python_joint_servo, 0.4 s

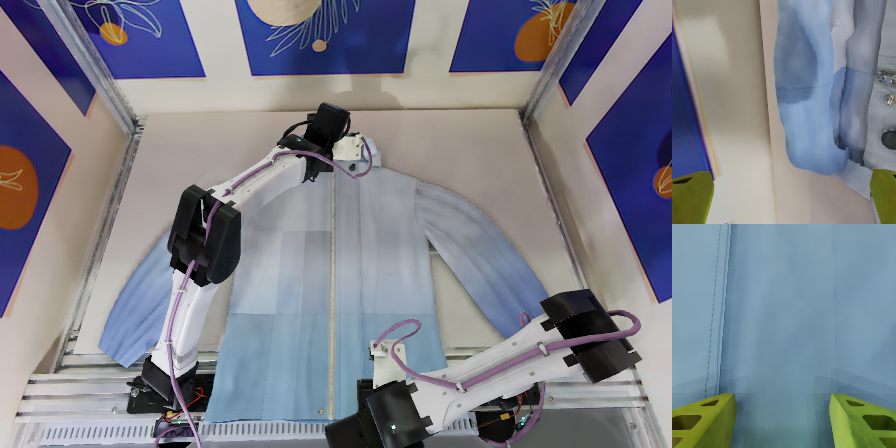R joints 109 84 55 -68 20 111, -14 -90 78, 35 -1 -94, 0 -100 1, 45. L joints -35 132 113 -25 -26 69, 547 21 137, 79 -1 -62, -62 2 -79, 78. Camera -116 -7 857, 51 0 -86, -2 -100 -1
right.servo_j([1.906, 1.474, 0.965, -1.192, 0.344, 1.934])
right.gripper.move(0.045)
left.servo_j([-0.603, 2.297, 1.978, -0.435, -0.449, 1.205])
left.gripper.move(0.078)

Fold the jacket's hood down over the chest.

right.gripper.move(0.034)
left.servo_j([-0.605, 2.311, 1.988, -0.438, -0.452, 1.201])
